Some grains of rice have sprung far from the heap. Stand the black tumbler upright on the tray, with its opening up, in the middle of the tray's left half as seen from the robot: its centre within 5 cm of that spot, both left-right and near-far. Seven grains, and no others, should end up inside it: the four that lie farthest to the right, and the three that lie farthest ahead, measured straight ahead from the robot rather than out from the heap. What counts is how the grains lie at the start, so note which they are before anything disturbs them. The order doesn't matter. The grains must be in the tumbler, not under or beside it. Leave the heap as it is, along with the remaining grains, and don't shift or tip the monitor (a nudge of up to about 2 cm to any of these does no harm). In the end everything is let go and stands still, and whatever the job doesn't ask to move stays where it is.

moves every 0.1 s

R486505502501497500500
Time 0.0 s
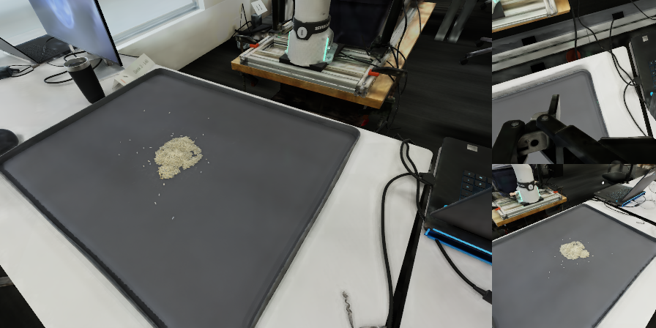C547 R549501394529595506564485424088e564443503

R472509504503493500500
R459513506504490500500
R451514507505489500500
R448514508506488500500
R448511508506488500500
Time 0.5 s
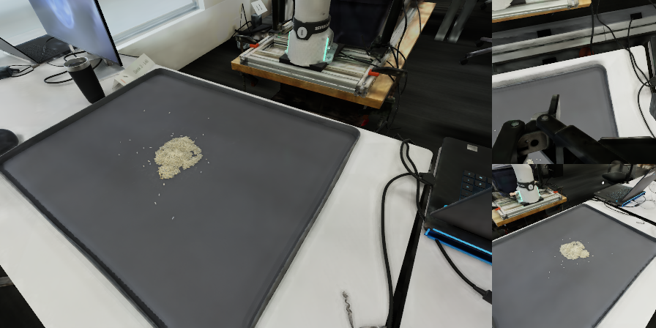C547 R535508395527595512571489431088e560441498

R449509507507487500500
R450508508507487499500
R450507508507487499500
R449507508507487499500
R449507508507487499500
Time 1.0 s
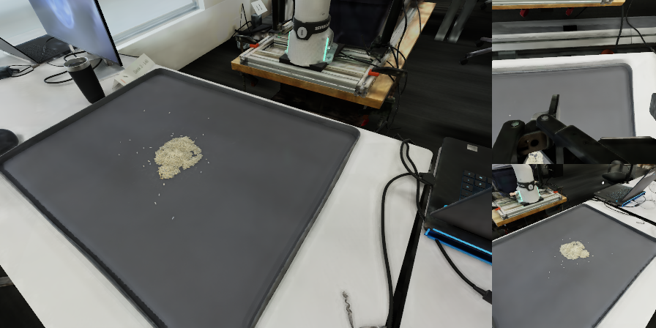C547 R518513398524594522581493441088e553439490

R449507508507487500500
R449507508507487500500
R449507508507487499500
R450507508507488499500
R449507508507488499500
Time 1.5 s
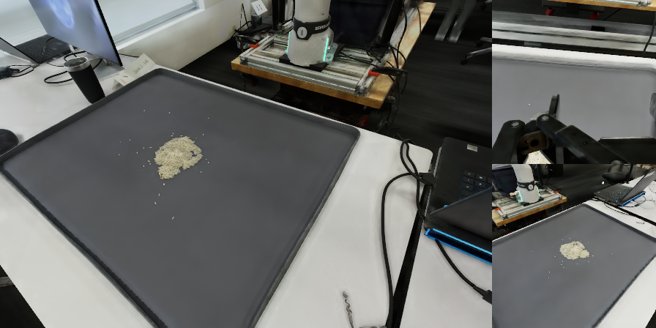C547 R500519400520593532589497454088e547439481

R448507508507488499500
R449507508507488499500
R449507507507488499500
R448507507507488499500
R448507507507488499500
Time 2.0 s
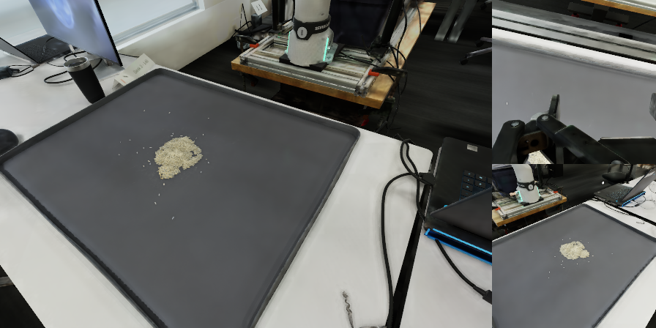C547 R483524403514590540594500467088e540440472

R447508506506488499500
R447508506506487500500
R447508505506487500500
R446509504505487500500
R445510503505488500500
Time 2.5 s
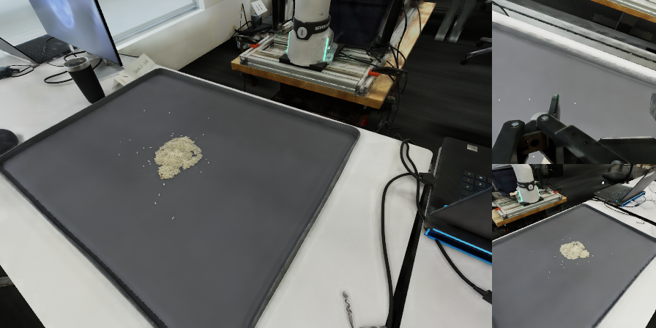C547 R466529406508587549598502481088e533442464

R445511503505488500500
R444511503505488500500
R444511503505488500500
R444511503505488501500
R444511503505487501500
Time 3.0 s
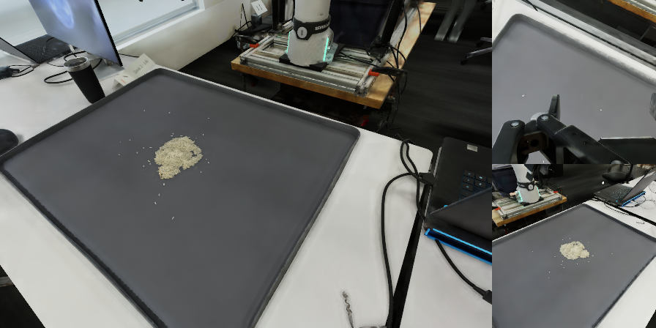C547 R449535408501583555600503495088e525446457

R444511503505487501500
R444510503504487500500
R444510504504488500500
R443510504505488500500
R443510504505488500500
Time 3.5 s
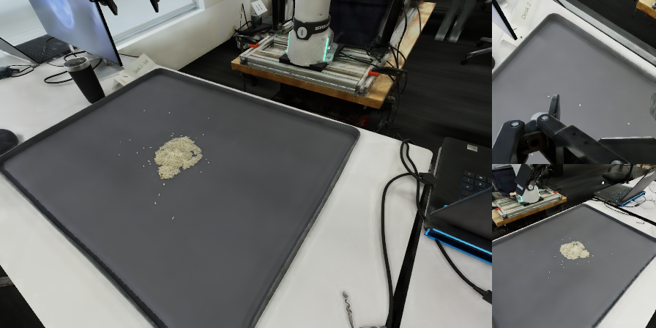C547 R431540411492580559599503510088e518451452

R443511503505487500500
R443512503505487501500
R444511503505488501500
R444511504505488501500
R443511504505488500500
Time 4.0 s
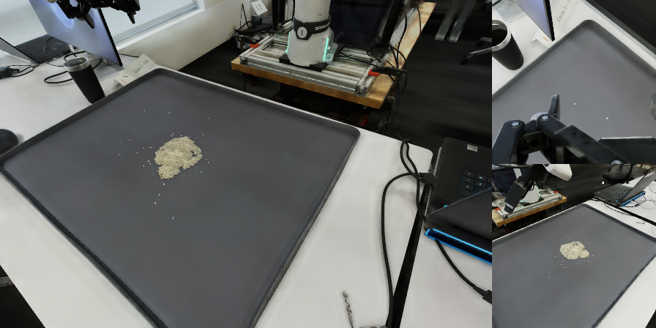C547 R416545413484577562597502523088e512456447

R443510504505487500500
R443511505505487500500
R443512505505487501500
R444512506505488501500
R445513508504490501500
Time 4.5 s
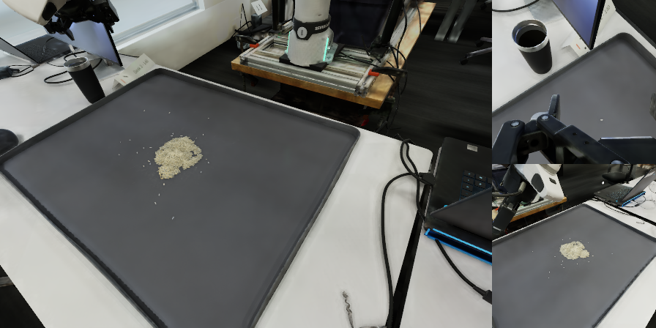C547 R396551416474573564593500538088e503464444

R446514509503493500500
R446514510502495500500
R446516512502496501500
R446517513501497501500
R448518514501498501500
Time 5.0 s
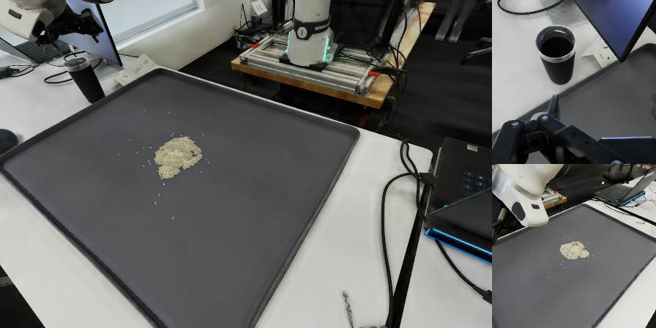C547 R381559421472572564591499541088e495472442

R450519517
R452521519
R455520518
R465515513
R471512512
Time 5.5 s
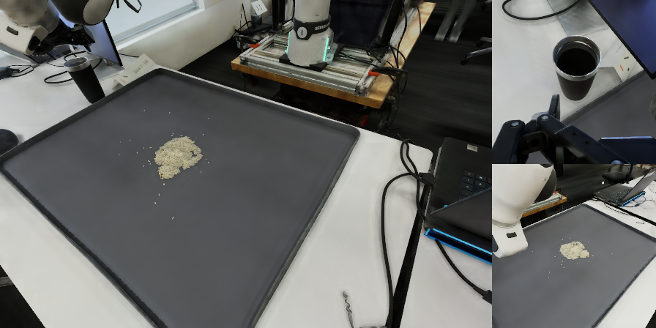C547 R368567429472571564591499541088e487482443

R476510510
R479508510
R481507510
R482506510
R484504508
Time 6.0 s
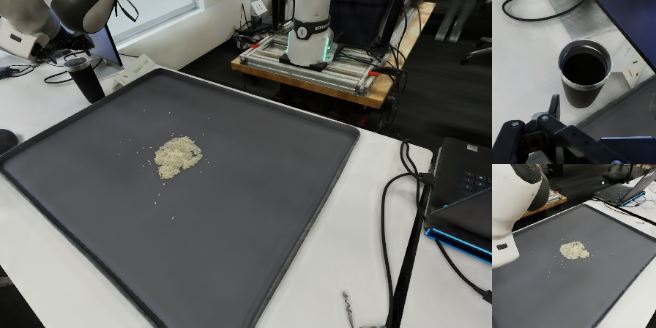C547 R364571433472571564591499541088e484486444

R485503507
R485503506
R486503507
R486502507
R487501505
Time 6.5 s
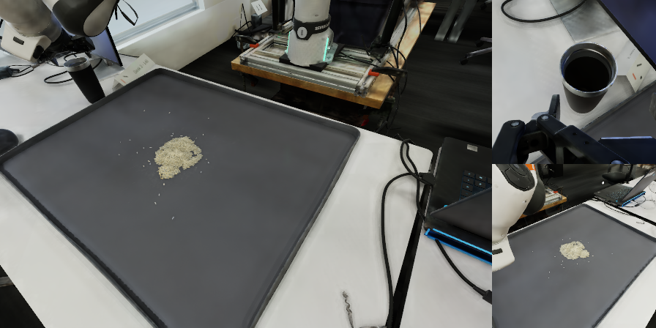C547 R362573435472571564591499541088e483487444

R488499503
R489498501
R490497500
R491497500
R492498501
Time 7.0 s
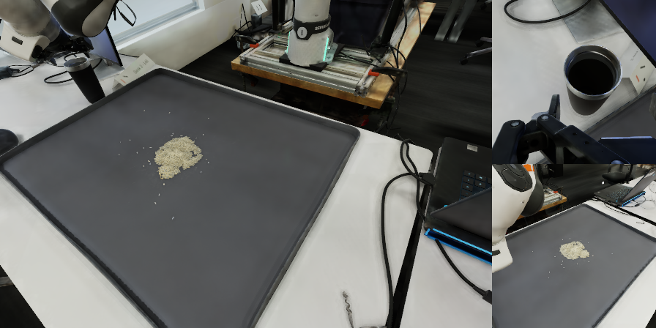C547 R361573435471571564591499542088e483488444

R494499501
R497500501
hold
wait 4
R496509510
R492518520
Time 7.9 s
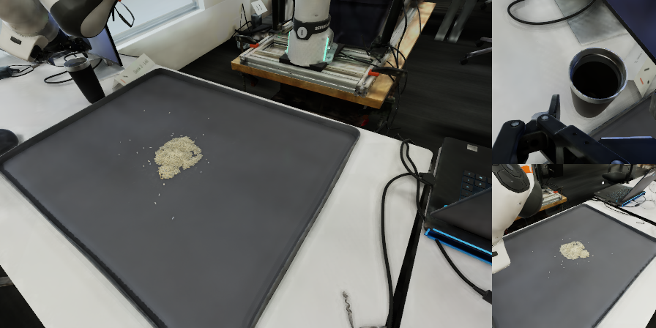C547 R359574436470571564590500543088e482489445

R491519521
R490522524
R492520522
R493517519
R495513514
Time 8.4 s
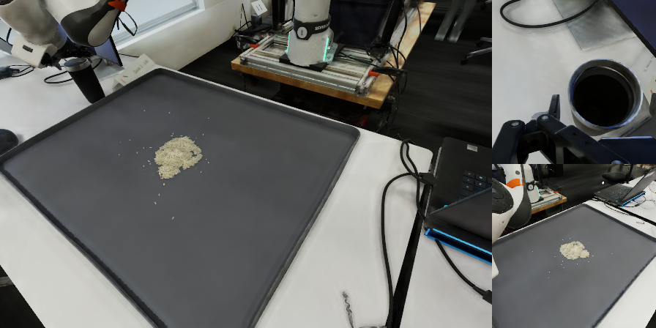C547 R355581444470571564591500542088e479493447

R496511511
R496509509
R497507508
R496507508
R496506508
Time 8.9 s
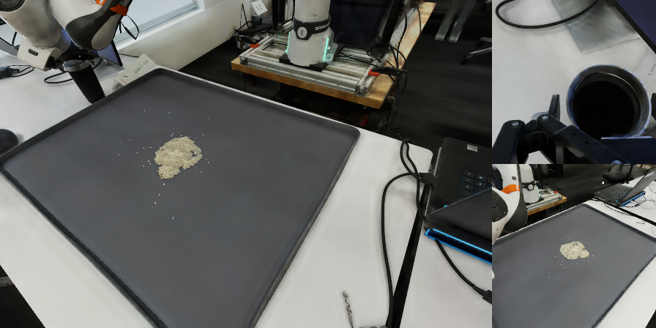C547 R354585448470571564591500542088e478494448

R496507508
R496507508
R497505506
R497503504
R498501502
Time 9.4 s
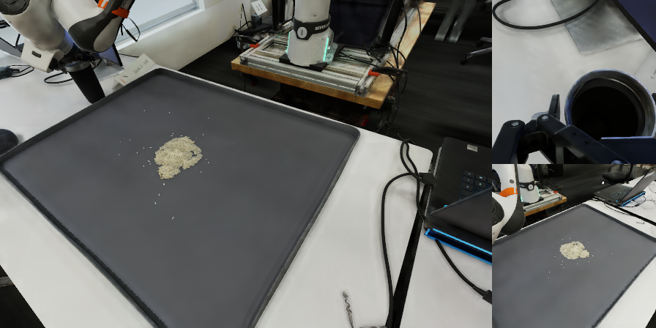C547 R353586450470571564591499543088e477495449

hold
hold
R499500501500499500460
R499501501500499500460
R500501501500500500460
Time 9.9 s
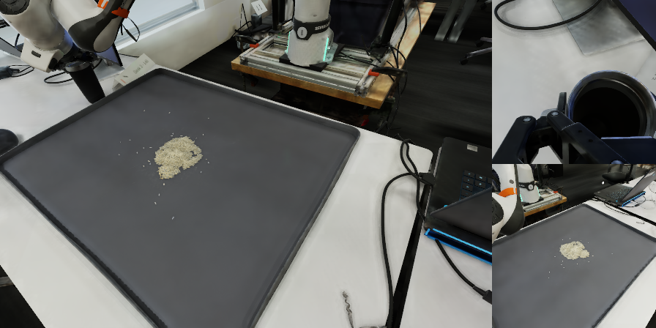C547 R353586450470571564590500543075e477495449

R501500501500500500460
R501500501500500500460
R501500501500500500460
R502479499500500500460
R503458498
